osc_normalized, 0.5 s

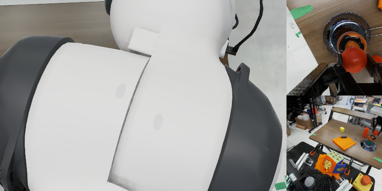R 617 -184 132, -1 -1 -100, 32 95 -2, 41. Camera 88 -87 930, 47 0 -88, 1 -100 0

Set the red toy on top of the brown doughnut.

[-0.001, 0.002, -0.109, -0.005, 0.003, 0.001, 0.97]
